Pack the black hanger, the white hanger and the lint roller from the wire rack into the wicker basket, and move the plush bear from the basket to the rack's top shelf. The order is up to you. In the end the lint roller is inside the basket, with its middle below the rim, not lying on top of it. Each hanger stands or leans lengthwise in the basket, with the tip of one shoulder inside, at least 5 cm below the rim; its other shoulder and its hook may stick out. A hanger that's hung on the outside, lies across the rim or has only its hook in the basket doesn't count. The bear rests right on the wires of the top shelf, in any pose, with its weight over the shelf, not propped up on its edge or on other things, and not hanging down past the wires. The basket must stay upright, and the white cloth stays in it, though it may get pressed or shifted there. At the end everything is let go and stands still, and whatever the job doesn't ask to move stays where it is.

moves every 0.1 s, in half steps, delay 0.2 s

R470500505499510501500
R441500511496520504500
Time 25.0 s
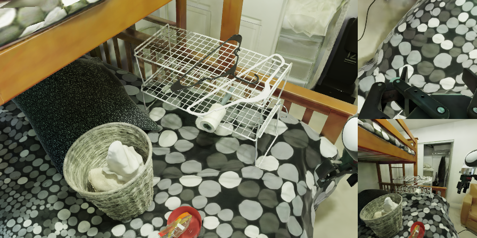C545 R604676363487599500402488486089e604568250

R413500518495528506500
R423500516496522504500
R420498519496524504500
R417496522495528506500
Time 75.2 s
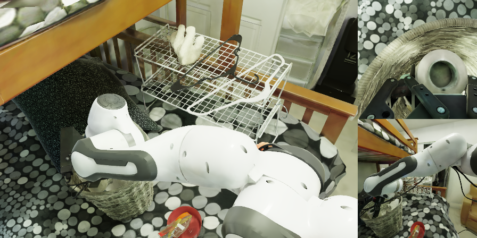C545 R428703389465594501477490597065e539611314

R491514510
R491514510
R493510507
R494504503
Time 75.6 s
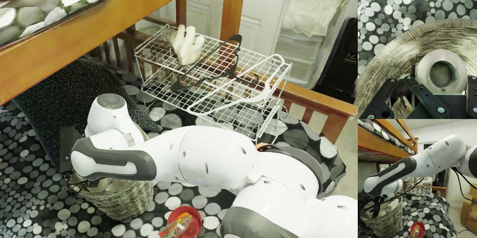C545 R427704389464593501478491597065e539612315

hold
R499496499
R501496499
hold
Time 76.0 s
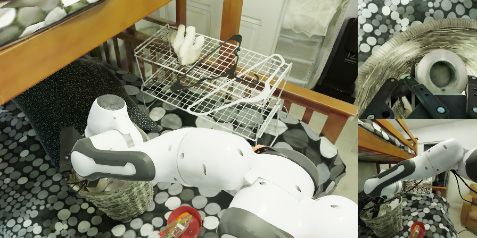C545 R426704390464593501479491597065e538614315

hold
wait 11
R503498497500500500515
R503496497500500500515
R503496497500500500515
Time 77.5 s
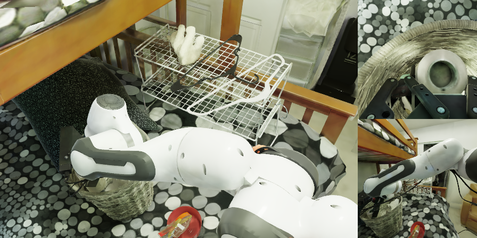C545 R426704390464593501479491597065e538614315

R501496499500500500509
R503498497
hold
hold
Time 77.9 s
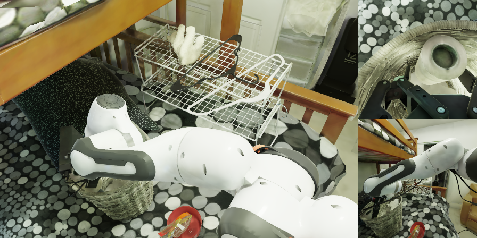C545 R426704390464593501479491597080e538614315

hold
hold
hold
hold
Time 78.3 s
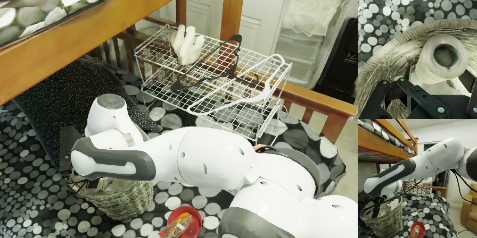C545 R427704390464593500479491597080e539613315

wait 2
R516456501508494500500
R533412500514490499500
R547390500525480496500
R559388495532472492500
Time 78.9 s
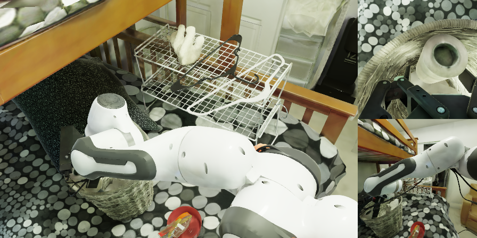C545 R427701390463593501478490597080e540610314

R563406490538464486500
R562426486542460484500
R559438486543458483500
R555442488545456481500
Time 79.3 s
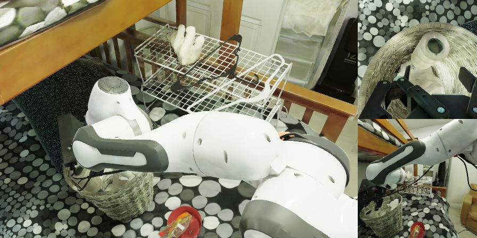C545 R434684389466593510464477591080e546597309

R555442491545456481500
R555440494542454481500
R555440499542454481500
R555440502540454480500
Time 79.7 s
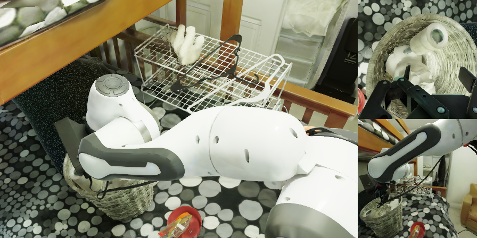C545 R441675387470593521445465576080e552588302

R556444508539454479500
R554448509539452479500
R553452513536452479500
R552456518534452477500
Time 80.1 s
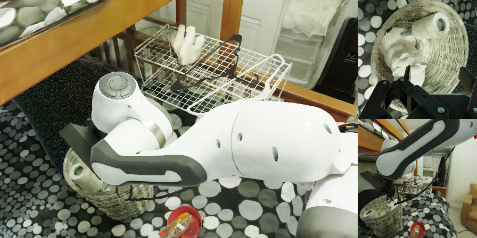C545 R449667388473591531427460556080e558581298

R552458523534452475500
R553460528534450475500
R554462533534450475500
R555464535533450473500
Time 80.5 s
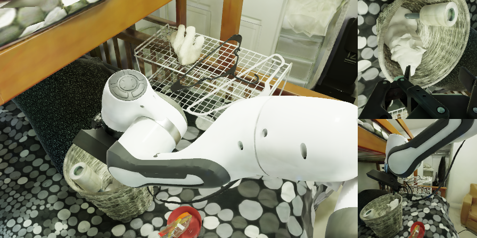C545 R458661390476589538413462533080e564577294

R555464537533450473500
R554462536533450473500
R551462536533450473500
R550462538533450470500
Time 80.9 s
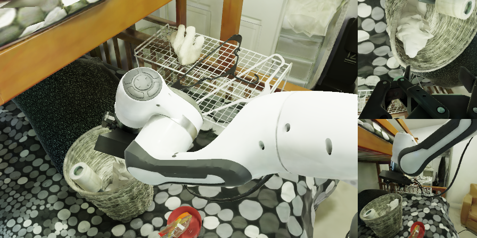C545 R466657395478586545405471508080e569574292

R547464538533450470500
R544466538531450469500
R538470538531452469500
R534472540530452468500
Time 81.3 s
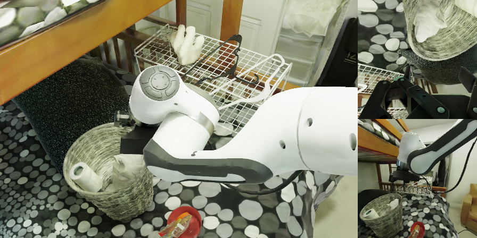C545 R475653400478583551403485483080e574572291

R530476541530452468500
R527478544528452466500
R524480544528452463500
R520482546528454463500
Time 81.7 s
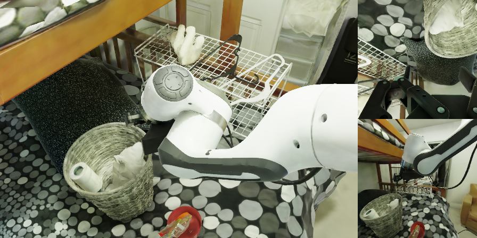C545 R481651404479580556407502463080e576571290

R516484547527454462500
R512486549527454462500
R508490551527454459500
R502494554527456459500
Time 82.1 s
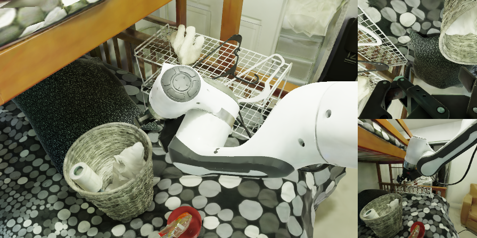C545 R485650409482578560419522446080e577571291

R497500557525456458500
R490504561525456458500
R483506569525458455500
R477506574525458455500
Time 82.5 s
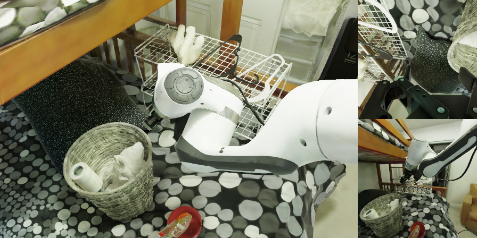C545 R489651413485576563436541435080e577571292

R472506578526460454500
R471508579526460454500
R468510579525460452500
R468512579525460452500
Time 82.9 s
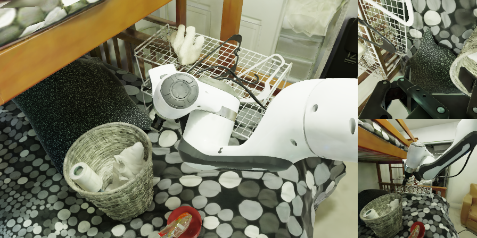C545 R489654419488573568459558430080e574573295

R468510579526462451500
R471510579526462451500
R469512578526462451500
R469512578526462451500
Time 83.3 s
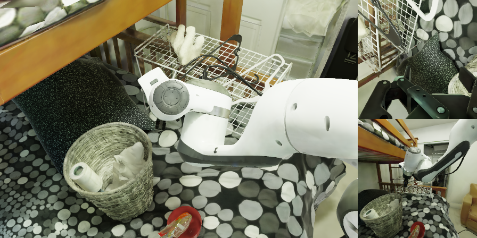C545 R488657425492569572485571431080e570576300

R469504564520470464500
R468504561520472467500
R467500557519472468500
R468500555519472468500
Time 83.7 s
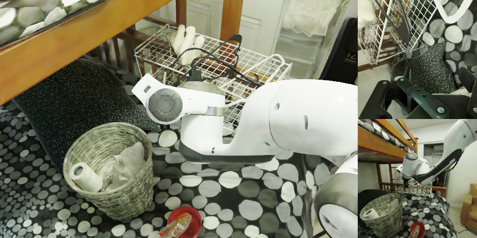C545 R488660431495565576507576435080e566579303

R467500548516478477500
R466500545516480480500
R468500544515480481500
R468500544515478478500
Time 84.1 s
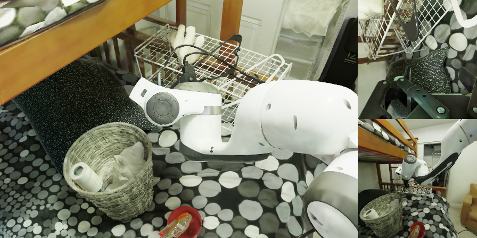C545 R487661435496562578521577440080e564581305

R466500545515478478500
R465500544515478478500
R466500537513480482500
R467498532511484488500
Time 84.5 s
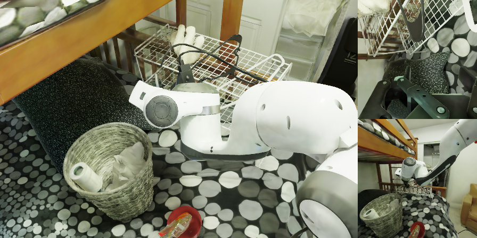C545 R487662438496560580531577444080e563583306

R469496528510488493500
R468492525508488494500
R467492524508488494500
R468492522508490494500
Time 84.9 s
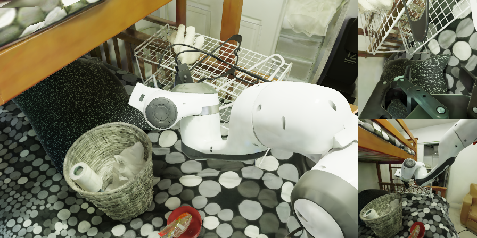C545 R487663439496559581534577445080e562584308

R474494522507492495500
R479496516506494497500
R488494510
R493494505
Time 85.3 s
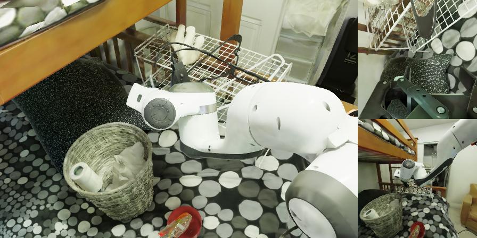C545 R484662441494557582538577449080e561585309

R500494500
R503496497
R504498496
R504500496
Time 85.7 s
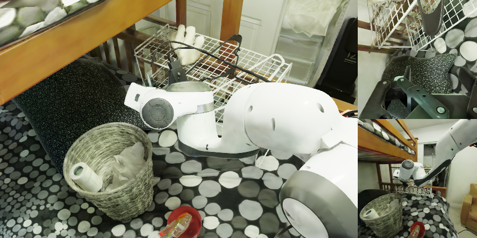C545 R483662442493556583539578450080e560586309

R504500496
R504500496
R504500496
R504500496
R504500496
R504500496
R504500496
R504500496
R504500496
R504500496
R504500496
R503500497
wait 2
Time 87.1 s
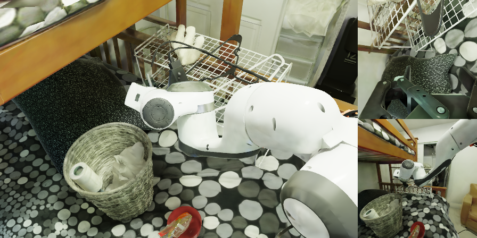C545 R483662442494556582539577450080e560586309

hold
hold
R512502525504494490500
R526502548509486478500
R537504569513482474500
